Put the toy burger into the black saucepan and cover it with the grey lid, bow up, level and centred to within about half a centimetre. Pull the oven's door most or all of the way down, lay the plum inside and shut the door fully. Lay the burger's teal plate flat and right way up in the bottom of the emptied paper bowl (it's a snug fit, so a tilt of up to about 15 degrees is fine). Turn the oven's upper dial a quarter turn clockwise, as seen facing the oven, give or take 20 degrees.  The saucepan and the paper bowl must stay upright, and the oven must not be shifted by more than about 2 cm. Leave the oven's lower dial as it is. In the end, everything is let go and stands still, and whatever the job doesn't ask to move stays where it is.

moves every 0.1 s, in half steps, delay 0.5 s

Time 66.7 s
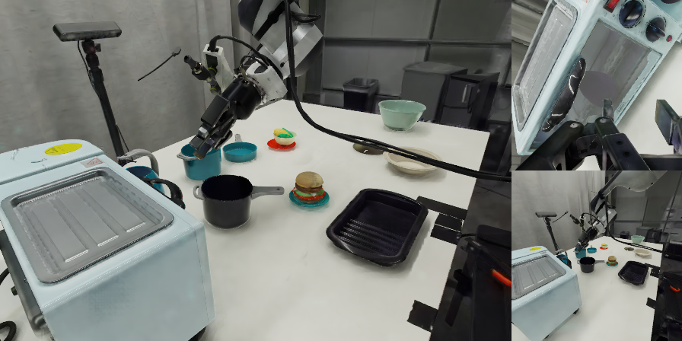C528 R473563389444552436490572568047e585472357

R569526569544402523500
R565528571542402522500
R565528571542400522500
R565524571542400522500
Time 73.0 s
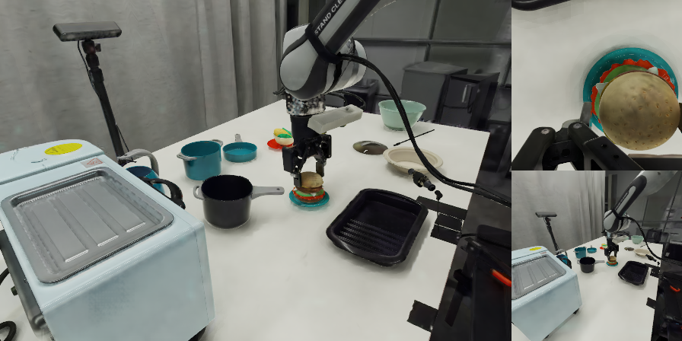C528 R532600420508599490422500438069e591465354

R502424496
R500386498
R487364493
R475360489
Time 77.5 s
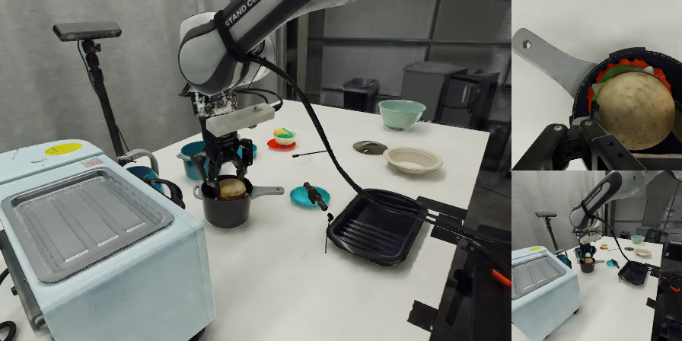C528 R485594400511599489422502438061e573481350

R494502501
hold
R502504498
R504504496
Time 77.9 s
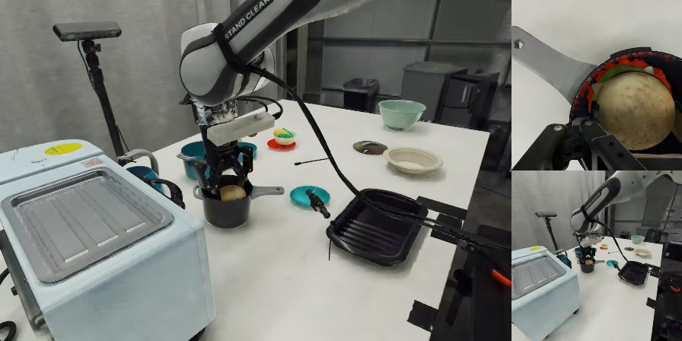C528 R485597400512599489422502438061e572482350

R504502496
R502498496
R502496498
R500496498
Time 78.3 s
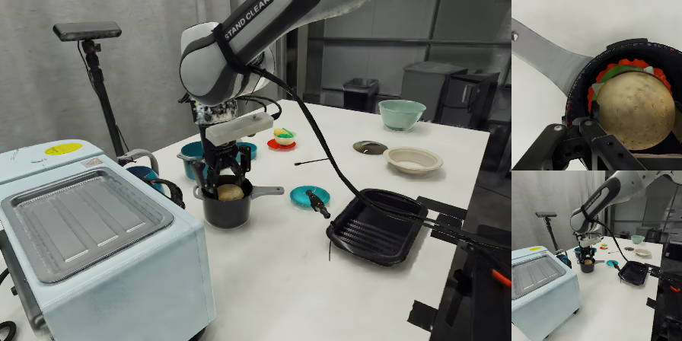C528 R484597401509599490422501438061e572482350

R500496498
R500496498
R500496498
R500496498
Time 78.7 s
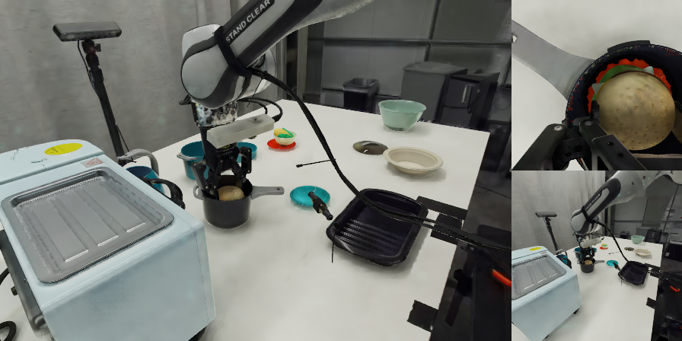C528 R484598400509599490422501438061e572482350

R502496498
hold
hold
hold
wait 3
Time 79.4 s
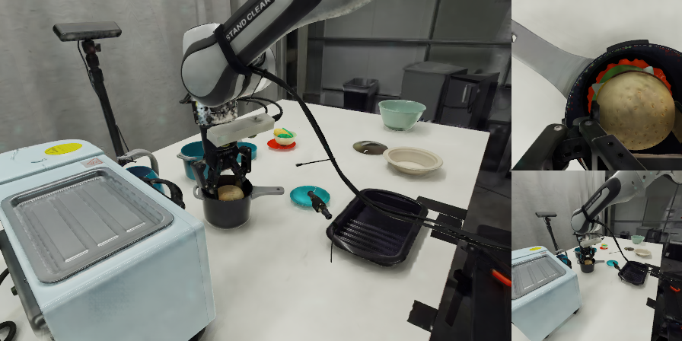C528 R484597400509599489422500438061e572482350

hold
R500500500500500500514
R500500500500500500511
R500500500500500500511
hold
R500482500
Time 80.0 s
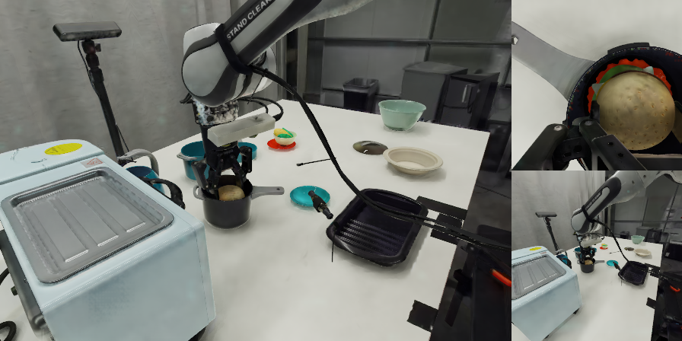C528 R484597400509599489422500438061e572482350

R500464500
R502428500
R506398499
R521388508500496498468
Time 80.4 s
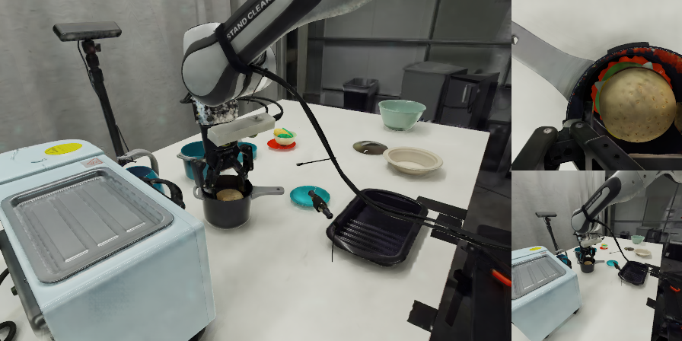C528 R484597400509599489422500438072e572481350

R534390520500494496468
R556418540500488496471
R577446556500484496482
R605480579502478496491
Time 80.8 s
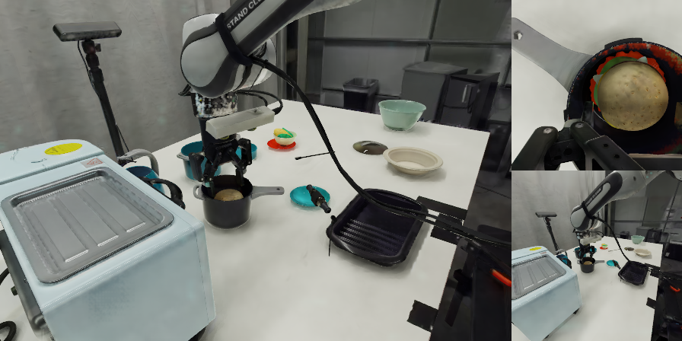C528 R483592401507599490422499438072e574479350

R625502595502474496500
R638514608504470498500
R639518616506466501500
R639518618508464501500
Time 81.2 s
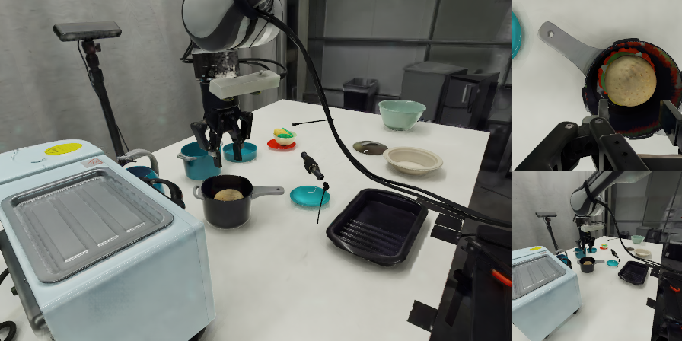C528 R485576403506599490423498436048e578473348

R637516616510464501500
R633514616510464501500
R633514616510464501500
R631514616510464501500
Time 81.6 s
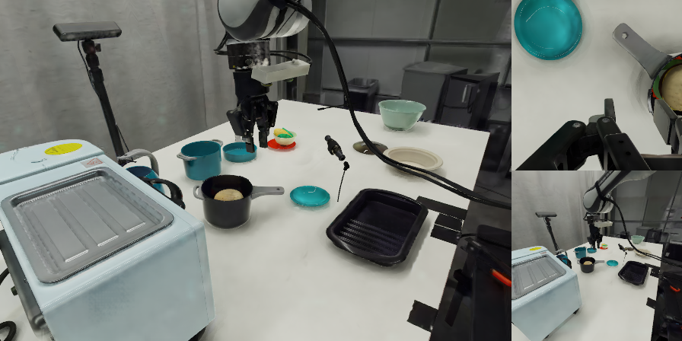C528 R503574418506599489433496426039e586468352

R631514618508464501500
R631514620508464501500
R629514621508464501500
R626518625508464501500
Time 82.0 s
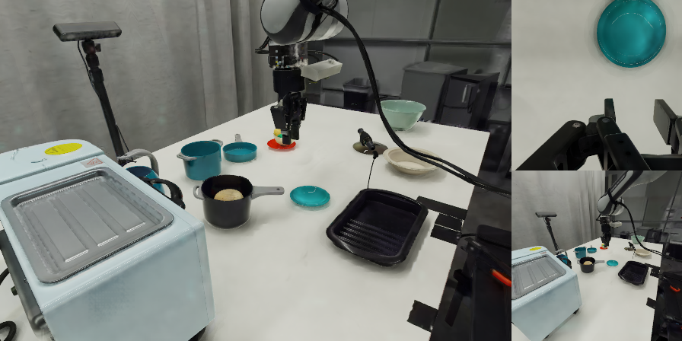C528 R524577436505600491446495416039e593465357

R624524627508464499500
R619528633508464499500
R617528638508464501500
R614528644508464501500
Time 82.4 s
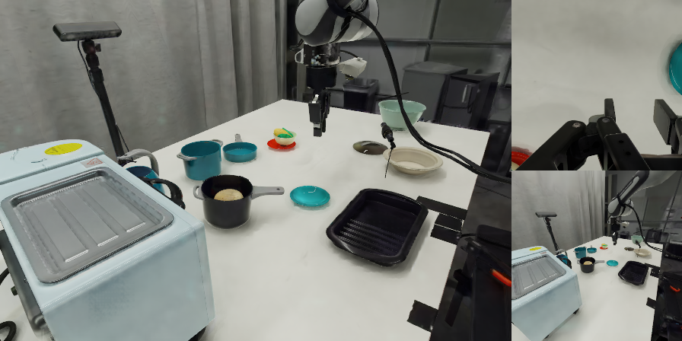C528 R545579452503600494462495408039e600465362

R614528646506464501500
R601528637506468501500
R588528625504470502500
R560524599502478502500
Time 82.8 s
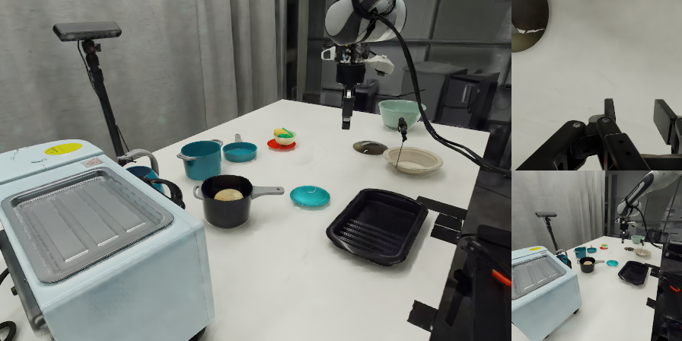C528 R566580468501600496478497402039e607467368

R537520576500482500500
R511514549498488500500
R493510531498494500500
R486508521
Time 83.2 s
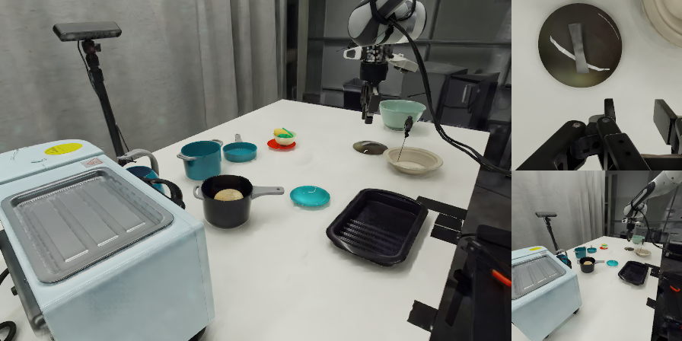C528 R584582484501600500493500400039e612472376

R488508517
R492508515
R494508516
R494506518
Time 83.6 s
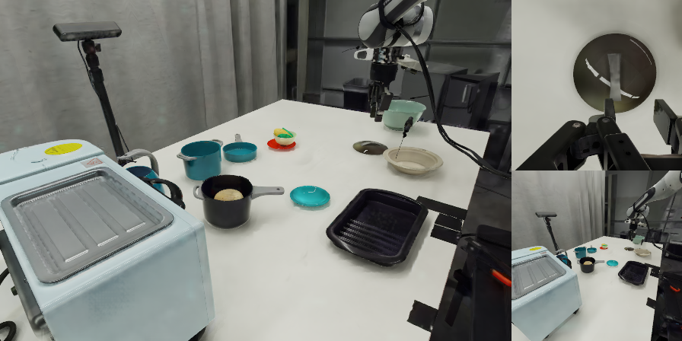C528 R594584494500600501503501400039e616478382

R494500518
R496494516
R497490510
R500490504
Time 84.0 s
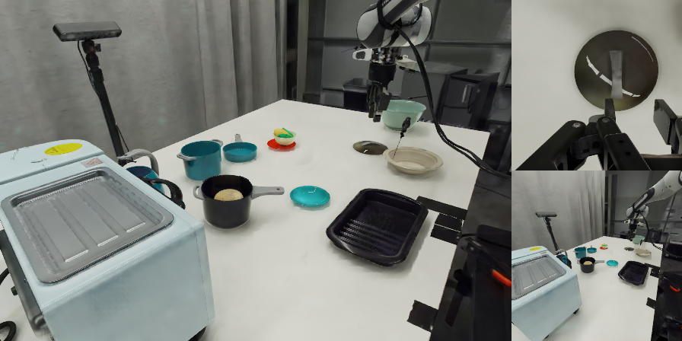C528 R594584495499600501504501400039e616479383

R500494500
R502498496
R502500496
R502500496
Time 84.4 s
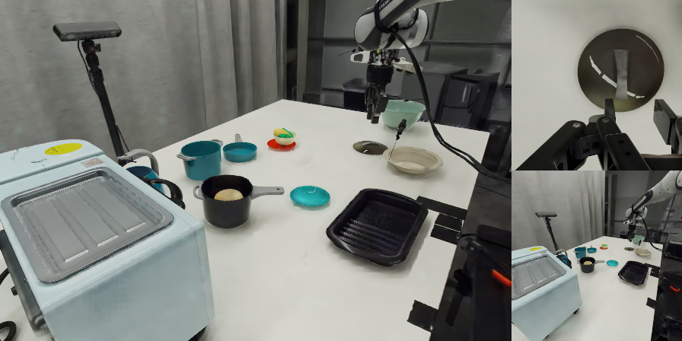C528 R593586497500600500504500400039e616483385

R502500496
R502500496
R502500496
R502500496
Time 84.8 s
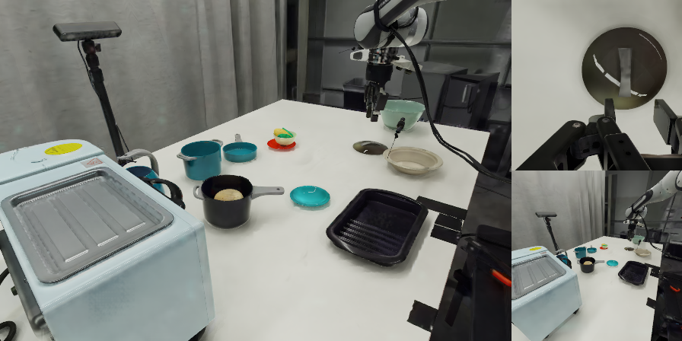C528 R593585497500600501504501400039e616483385

R502500496
R500500496
R505518494498498500500
R507538495498496500500
R510566497500494498500
R512590501500492498500
R509596509504492500500
R507592515506494501500
R502576516506496501500
R500560516506496501500
R498534518508496501500
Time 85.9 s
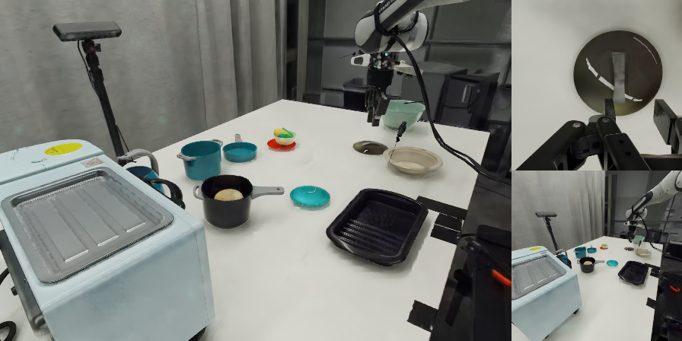C528 R594590495500600498505498400039e616484386

R498516522508496501500
R498506522508498501500
R500502520506498501500
R500502520506498501500
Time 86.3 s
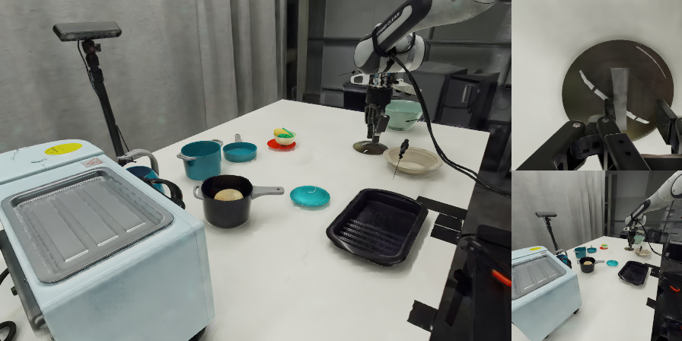C528 R595603494500600497507497400039e616489388

R500502520506498501500
R498502518506498501500
R499504514
R499504508
